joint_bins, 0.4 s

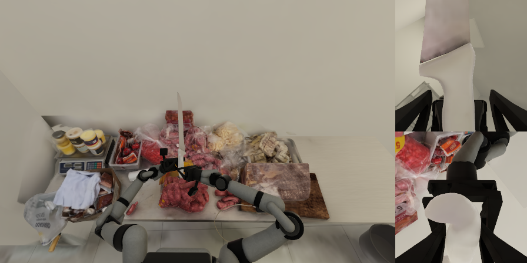R joints 43 133 87 -134 -14 -8 -2, 422 42 399, 47 82 -32, -53 55 64, 34. L joints -29 44 -29 -99 111 38 -67, 466 55 426, 2 -74 67, -52 56 64, 62. Camera -69 -68 1206, 69 3 -73, 2 -100 -2

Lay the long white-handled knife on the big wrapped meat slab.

121 76 124 110 141 102 96 0 125 145 138 141 78 141 88 175
